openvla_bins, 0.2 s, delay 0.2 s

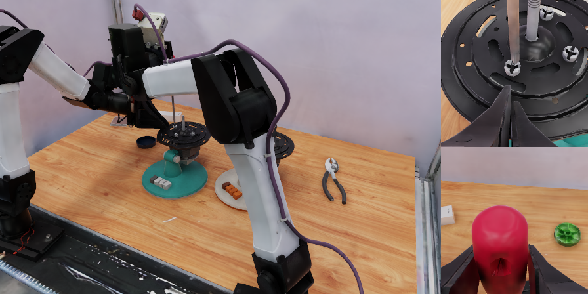R -129 -202 861, 37 -46 80, 93 19 -32, 28. L -165 -67 949, 98 20 -5, -15 52 -84, 0. Camera 585, 1 -85 -52

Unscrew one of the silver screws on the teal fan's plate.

127 130 129 127 127 127 0 128 128 128 128 128 128 0
